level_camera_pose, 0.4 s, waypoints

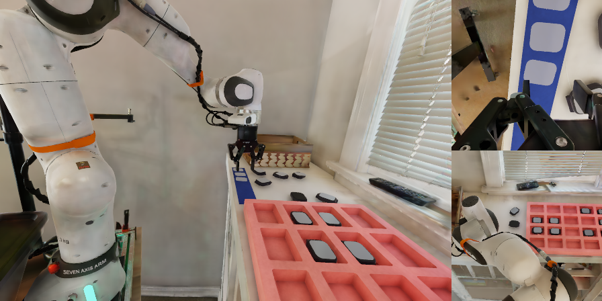R 91 237 645, 4 100 -3, 99 -3 17, 54. Camera 286, 2 26 97, 100 -7 0
R523559411504600497599497517054

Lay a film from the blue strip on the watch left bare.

R521568412500600499600500496054
